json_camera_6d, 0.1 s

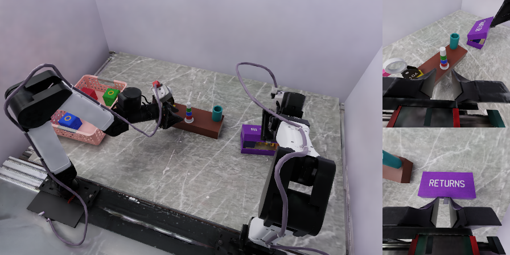R 261 24 865, 2 -6 100, 100 7 -2, 27. L -50 -50 928, 89 -19 41, 41 72 -55, 43. Camera 799, -1 -62 -78
{"right": {"position": [0.261, 0.024, 0.865], "rotation": [0.070, -0.995, -0.065, 0.997, 0.072, -0.020], "gripper": 0.027}, "left": {"position": [-0.050, -0.050, 0.928], "rotation": [0.191, -0.662, -0.725, 0.413, 0.724, -0.553], "gripper": 0.043}}

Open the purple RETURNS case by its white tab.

{"right": {"position": [0.273, 0.011, 0.864], "rotation": [0.075, -0.991, -0.114, 0.994, 0.084, -0.072], "gripper": 0.028}, "left": {"position": [-0.050, -0.050, 0.928], "rotation": [0.191, -0.662, -0.725, 0.412, 0.724, -0.553], "gripper": 0.044}}
